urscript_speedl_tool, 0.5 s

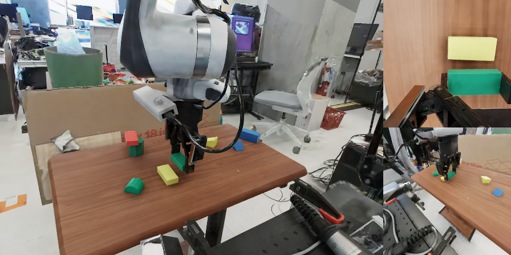R 1 307 492, -1 100 -1, -52 1 85, 60. Camera 339, 3 40 92, 100 -8 0

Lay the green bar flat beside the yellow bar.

speedl(in_tool([0.000, 0.000, 0.000, 0.00, 0.01, 0.00]), a=5)
rq_move(196)
